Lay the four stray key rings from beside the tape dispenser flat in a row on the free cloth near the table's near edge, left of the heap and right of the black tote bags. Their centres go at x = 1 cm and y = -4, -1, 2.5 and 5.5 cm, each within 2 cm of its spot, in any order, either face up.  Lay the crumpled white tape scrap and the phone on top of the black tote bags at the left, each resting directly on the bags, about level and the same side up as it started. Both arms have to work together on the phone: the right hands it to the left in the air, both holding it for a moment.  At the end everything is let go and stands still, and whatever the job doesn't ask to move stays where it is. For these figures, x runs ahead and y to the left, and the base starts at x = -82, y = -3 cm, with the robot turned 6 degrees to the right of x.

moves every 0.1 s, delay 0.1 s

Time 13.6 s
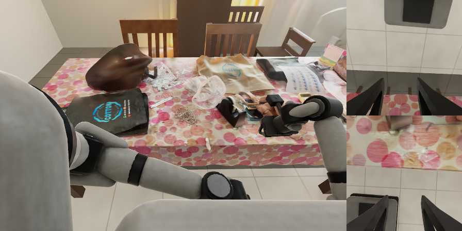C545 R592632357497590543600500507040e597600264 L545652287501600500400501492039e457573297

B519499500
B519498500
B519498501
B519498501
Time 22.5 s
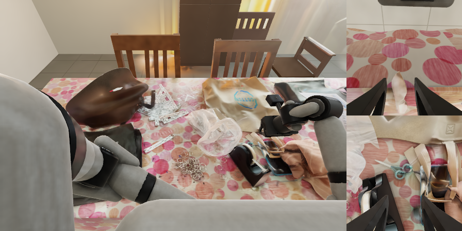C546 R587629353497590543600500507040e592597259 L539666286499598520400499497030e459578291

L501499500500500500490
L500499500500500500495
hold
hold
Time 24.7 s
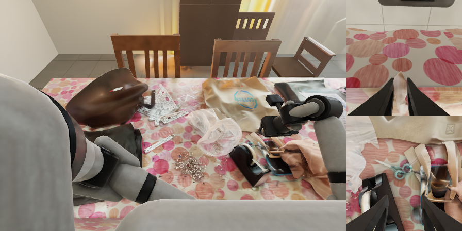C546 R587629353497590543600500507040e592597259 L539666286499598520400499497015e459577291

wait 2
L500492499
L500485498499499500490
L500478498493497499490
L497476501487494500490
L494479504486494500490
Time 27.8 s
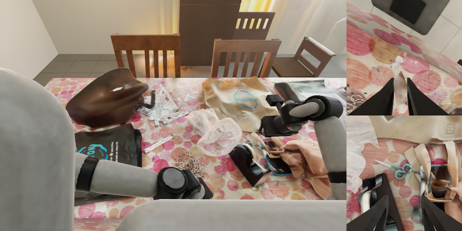C546 R587629353497590543600500507040e592597259 L508650295500600498418499443015e429560282

L467494516502484499490
L466495515501485500490
L466495516501486500490
L467496514501487500490
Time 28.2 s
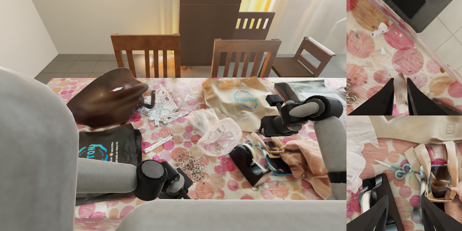C546 R587629353497590543600500507040e592597259 L496648299500600498429499430015e422555277

L466497514502488500490
L466498514502489500490
L466499514501490500490
L467499514501491499490
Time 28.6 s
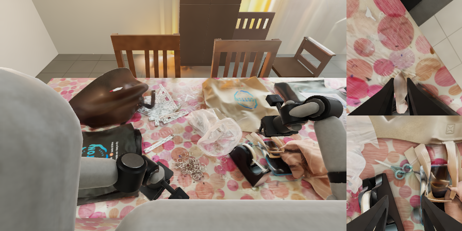C546 R587629353497590543600500507040e592597259 L481648305500600499442499418015e417548271

L466500513501492499490
L464501513501492500490
L463502514502492501490
L465501515502493500490
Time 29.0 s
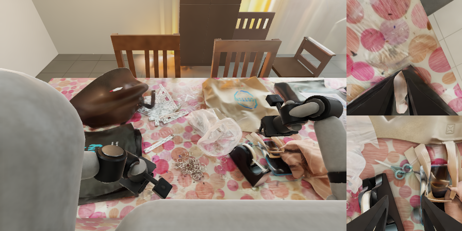C546 R587629353497590543600500507040e592597259 L470648309500600499450499413015e414543267

L466501513501493500490
L464501514501492501490
L465501514501492500490
L465501514502493500490
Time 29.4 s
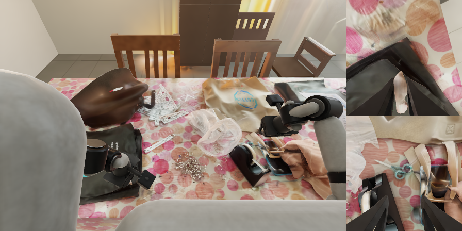C546 R587629353497590543600500507040e592597259 L457649313501600498459499409015e412539264

L464500514502493500490
L465501513501493500490
L465500515501492500490
L466500514502493500490
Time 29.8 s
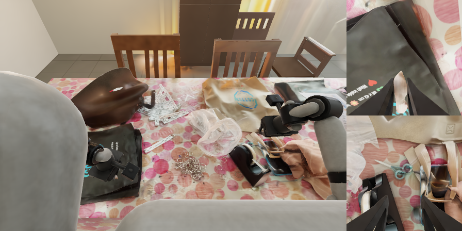C546 R587629353497590543600500507040e592597259 L443649318501600498469499405015e411537262

L465500514502493501490
L465501513501493501490
L466501514501493500490
L466500514501492500490
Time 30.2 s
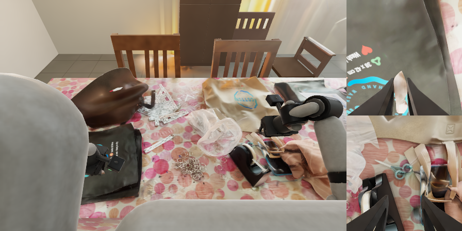C546 R587629353497590543600500507040e592597259 L428650323500600499480499402015e411537262

L466501513501492500490
L466501513501493500490
L466501512501493500490
L468501513501493500490
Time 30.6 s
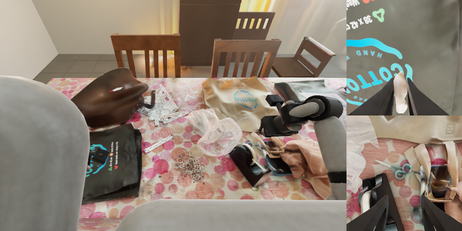C546 R587629353497590543600500507040e592597259 L413650328500600500491500400015e411538263

L470502513501493500490
L470502513500493499490
L469503511500493499490
L471511510500495500490
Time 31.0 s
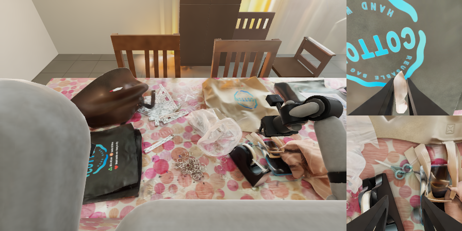C546 R587629353497590543600500507040e592597259 L401650333500600500499500400015e411542265

L475518508500496500490
R505505504499499499460 L487522504
R509510508499497497460 L495521501
R516516513498496495475 L499514501
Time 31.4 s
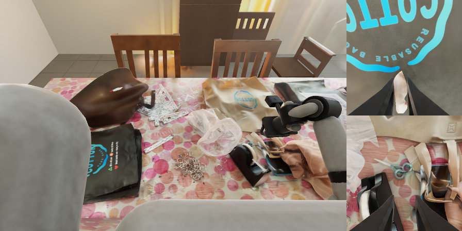C546 R589633354497591541600499510003e595594261 L394658334501600500504500400015e413549268

R521517516498495494500e519478512 L500508503
R523517518498495493500e515477514 L499503503501501501521
R520517518498495494500 L498500503501501501521
R519517518498495494500 L498490502501500501516
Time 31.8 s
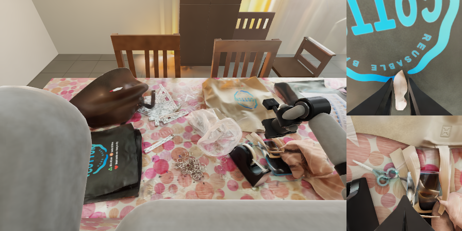C546 R595641359501593537598492516000e601587265 L394660334501600499503499400033e413551269

R522514518499495494500 L499483502
R514506513500497496500 L498485503
R512505511500498497500 L498483502
R510508511499497497500 L504483499
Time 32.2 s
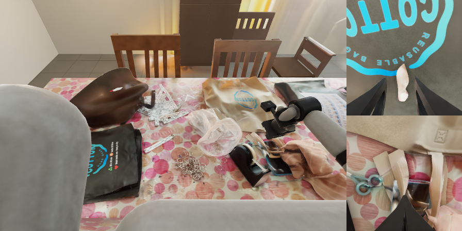C546 R601647364506593536597485521000e603580271 L395655335500600500503500400034e412547268

R509509509499497497500 L506483499
R507505509500498498500 L501484501
R502502507 L499490499
R500502506500498500500 L501493499
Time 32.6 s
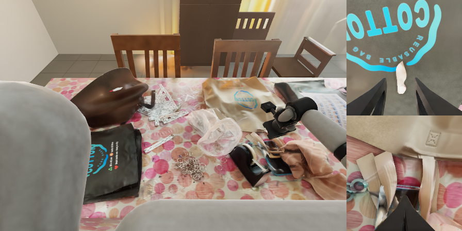C546 R605650367509593535595482524000e602578274 L397650334500600500503500400034e411542266

R500503506 L503494499
R501503506500498500500 L505493500
R502503505500498499500 L503492500
R502503506 L503492499
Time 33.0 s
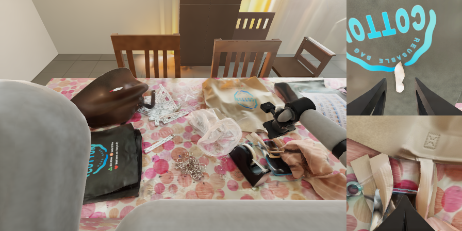C546 R607652368510593534595481526000e602577276 L399648334501600500503500400034e411540265

R501503505500499500500 L502493499
R499501504 L500495500
R497499503 L499497501
R497499502
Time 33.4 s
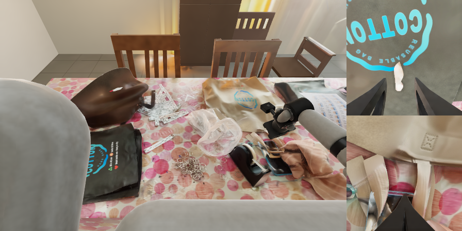C546 R608653369510593534594480526000e601576277 L399646333500600500503500400034e411539264

R497499501
R497500501
R497500501
R497499501
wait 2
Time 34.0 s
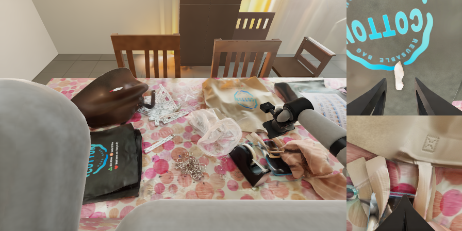C546 R607653369510593534594480526000e600577278 L399646333500600500503500400034e411539264

hold
R500508502
R500516503
R498525503
R498528503499499500500
R497519503
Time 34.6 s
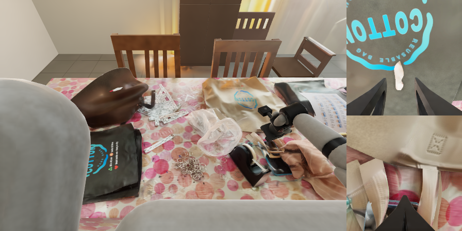C546 R607662370510594534594480527000e597578280 L399646333500600500503500400034e411539264

R497509503
R500503503
R501502502
R501502497
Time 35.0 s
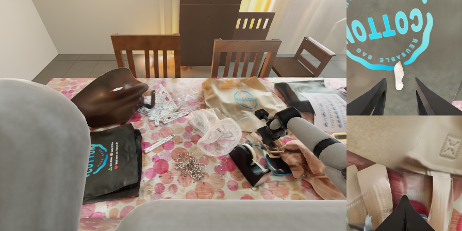C546 R607665371510593534594480528000e595579281 L399646333500600500503500400034e411539264

R501501494
R503502487497501500500
R505502482494501500500
R506502478492501499500
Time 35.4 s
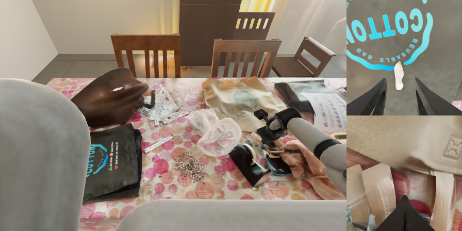C546 R606664369509594532594481529000e596579280 L399646333500600500503500400034e411539264

R505503476491501499500
R504504474491501499500
R503503475491501499500
R505504474490501499500
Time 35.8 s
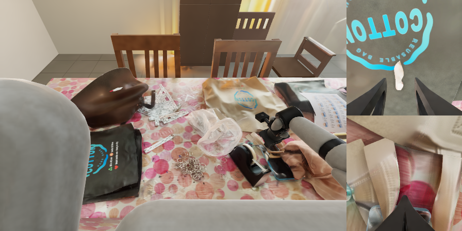C546 R607664362511597522594482531000e598577279 L399646333500600500503500400034e411539264

R504504474490501500500
R504502476491501500500
R504503476491501500500
R503499485494501500500
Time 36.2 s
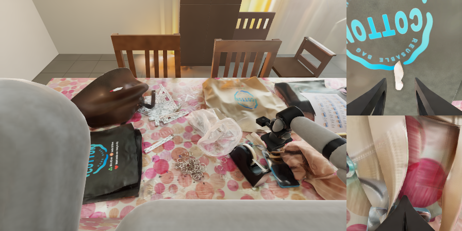C546 R607665356511598514593485532000e599576279 L399646333500600500503500400034e411539264

R502495494497501500500
R502488497
R502483498
R503472501499501499522
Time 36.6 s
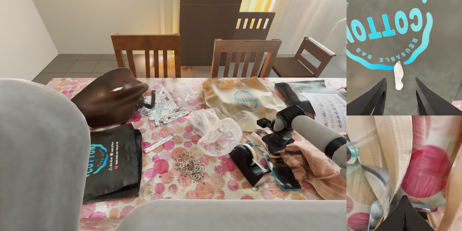C546 R607662354511599510594487532000e601574278 L399646333500600500503500400034e411539264

R504464501500501499522
R504465493501500499518
R509470483
R511486468
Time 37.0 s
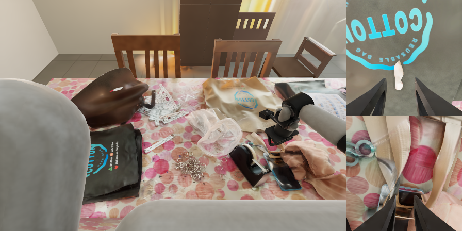C546 R606648353510599512593487533022e606571274 L399646333500600500503500400034e411539264

R509499459497501499500e520496471
R507505456497501499500e519495470
R510501460
R509500463501501499523
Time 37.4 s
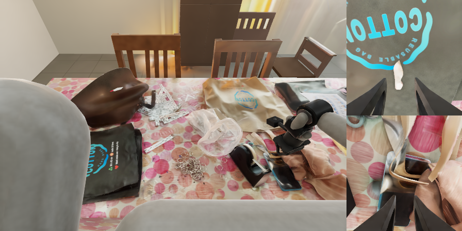C546 R607648338510599510594488532022e613570262 L399646333500600500503500400034e411539264

R507503461501502500523
R506510460504505502540
R504513463506506505540
R503513469503504504535
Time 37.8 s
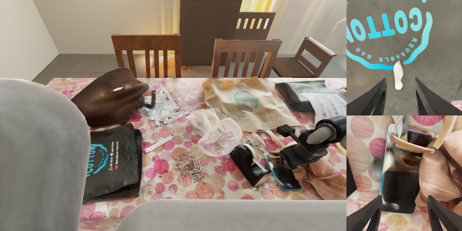C546 R609648327505598520596490525074e617571248 L399646333500600500503500400034e411539264

R500514473503504504516
R499510482507505505506e490519464
R500510482506505504500e487522464
R495512483503504505500
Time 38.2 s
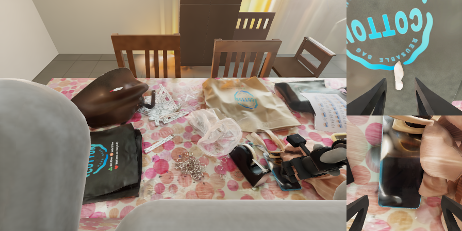C546 R610651320502596528598493518089e616575235 L399646333500600500503500400034e411539264

R496507488503503504500
R500502493504503503500
R500502494504503503500
R498505491504503504500e486513481
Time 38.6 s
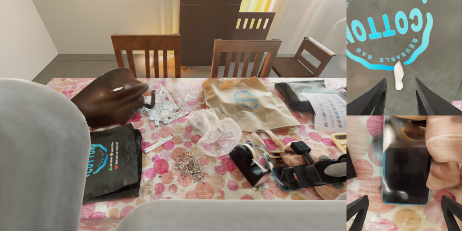C546 R609654317498595532599498513089e612580227 L399646333500600500503500400034e411539264

R499505492504503503500e485514480
R499503493503503503500
R499500497
R500498500
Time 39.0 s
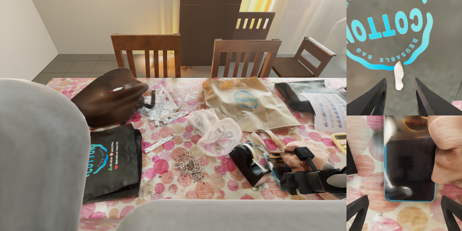C546 R609656314495593536600501510089e609583222 L399646333500600500503500400034e411539264

R500498501
R500498501
R500498500
R500498500
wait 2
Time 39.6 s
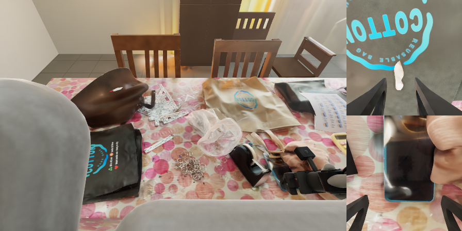C546 R609656314496593536599501510089e608583221 L399646333500600500503500400034e411539264

hold
R502507502505500500500
R503514504509501500500
R502515498506501501500
R501515496503501502500
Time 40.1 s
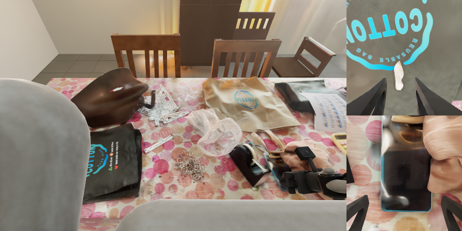C546 R609658316496589545600500510089e607584219 L399646333500600500503500400034e411539264

R502512501503501501500e493507497
R502511501e492508498
R501508502502501501500
R502504505
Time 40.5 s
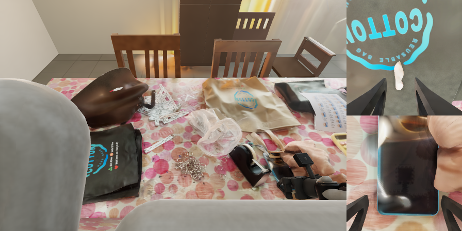C546 R610663317495587549600500509089e605586218 L399646333500600500503500400034e411539264

R502506504
R501504502500500500465
R502500502500500499465
R502499501500500499478
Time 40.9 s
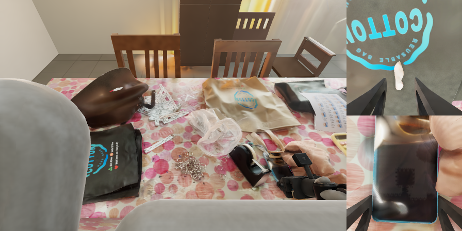C546 R609664317495587549600500510077e605586218 L399646333500600500503500400034e411539264

R502499501500500500479
R502499501500501500479
hold
R501498499
R501496498
R500498497
R501498499
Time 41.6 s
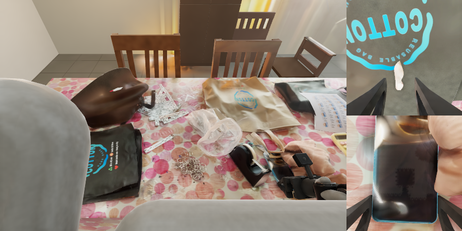C546 R610664317496587549600500509077e605586218 L399646333500600500503500400034e411539264

R499498500
R499498500
R499498500
R499498500
R499498500
hold
B495500500
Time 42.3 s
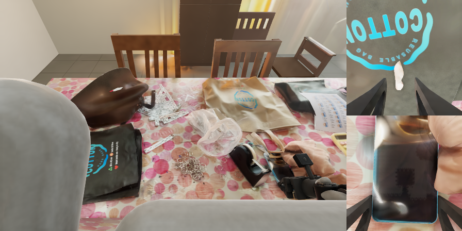C546 R610664317495587549600500509077e604586217 L399646333500600500503500400034e411539264

B491500500
B486501500
B483501500
B482501500
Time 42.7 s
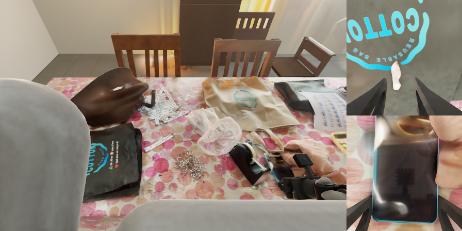C546 R610664316495587549600500509077e604586216 L399646332500600500503500400034e411539263

B482502500
B482502500
B482503500
B487502500
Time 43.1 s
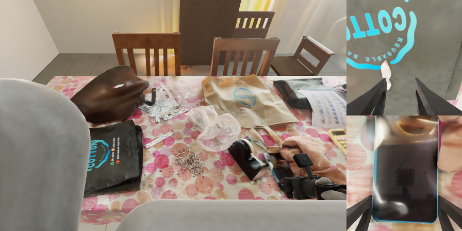C546 R611663314495587549600501509077e606585216 L400645330500600500504500400034e412537262

B491502500
hold
hold
hold
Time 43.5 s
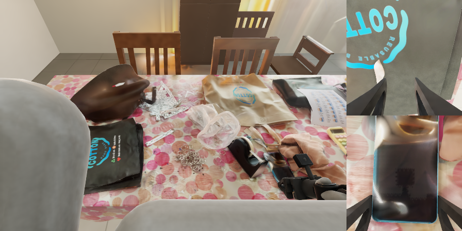C546 R607662312495587549600501509077e602584213 L397644329500600500503500400034e408536260

hold
hold
R499499492500497499490
R498499484500495499490
R495502475499492501490
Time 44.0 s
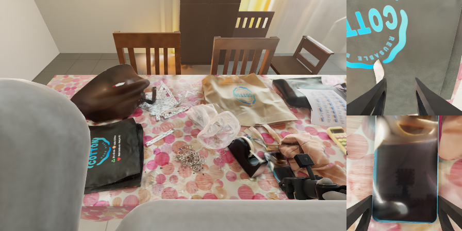C546 R607661309494587549599500512077e600583209 L397644329500600500503500400034e408536260

R493502472499491501490
R498493479499486500490e475509474
R501486486499483501490
R508477496500483501490
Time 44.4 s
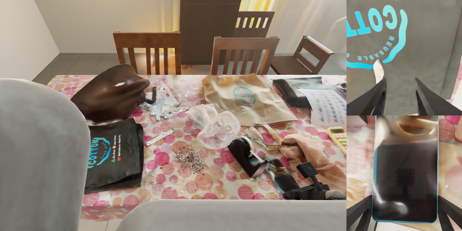C546 R608657302484587546595500532077e596583202 L397644329500600500503500400034e408536260

R508473502500482501490
R506470507500483501490
R507470508500485500490
R506471509499488500490e505499509
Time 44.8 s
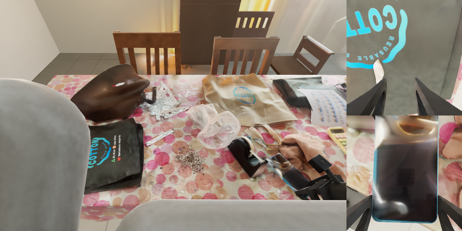C546 R611644305474587542586500551077e595584202 L397644329500600500503500400034e408536260

R507471510499491500490e502503510
R505468513500493501490
R505467514500492500490
R494475516499489500490
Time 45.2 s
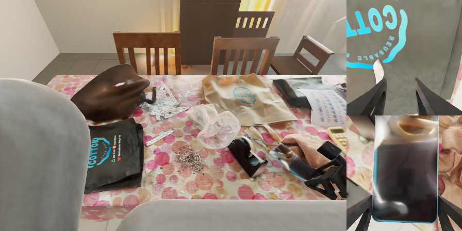C546 R613633309471587540581500559077e597583206 L397644329500600500503500400034e408536260

R483480519499487500490e509500519
R474490519499486501490e507503519
R470496519500487500490
R469499517500487500490 L509498500500501497540
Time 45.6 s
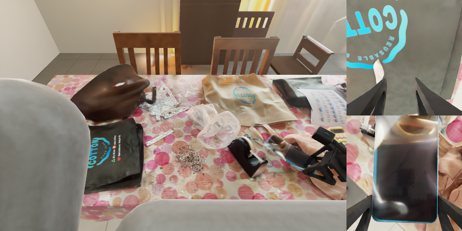C546 R605629316464587535570501571077e602582213 L397644329500600500503500400034e408536260

R469498518500486500490 L518497500500501495540
R471497519500486499490 L528495501500501492540
R471497519500486499490 L533494501500501491522
R471497520501486499490 L534493500499501491510
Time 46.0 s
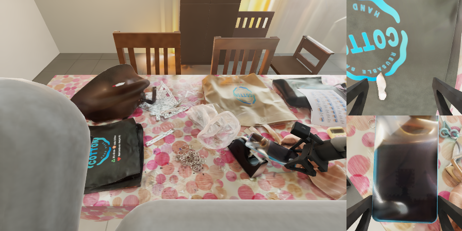C546 R592629323458587526556502583077e607580221 L406642330510600501502501400087e408536260

R471497520501487499490 L534493499499502491500
R472497519501487499490 L533493499499502491500
R473497518501487499490 L533493499499501491500
R472497516501489498490 L533493499499501491500
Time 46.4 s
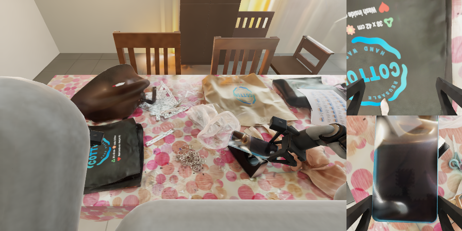C546 R579629329453586519540502592077e611575231 L420640330522598500501500400088e408535260

R473497515501490498490 L534493500500502491500
R473497512501491498490 L534494500500502491500
R472496510501491498490 L536494500499502491500
R471498506501493499490 L535494500499501491500
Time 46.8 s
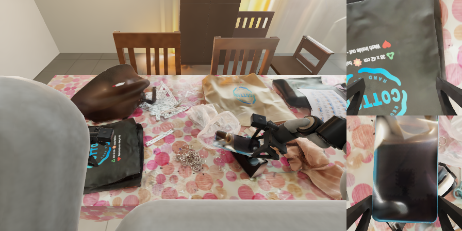C546 R564630333451587511525502597077e613572242 L435637330535594499499499400088e408535260

R470498504501494499490 L537493501500501490500
R468499501501495500490 L536494500500502490500
R466497499501496500490 L536494500500502490500
R466499497501496500490e495500514 L537494500500502490500
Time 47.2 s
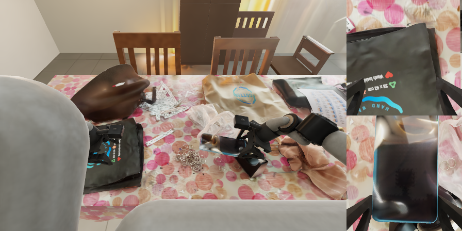C546 R553631332451587508520502598077e612572248 L446635331545589498497499400088e408536261

R465499497501496500490e495499515 L537494500500501490500
R468498498501496499490 L537494500500501491500
R467497499502496500490 L537494501500501491500
R465497498502496500490 L537495501500501490500
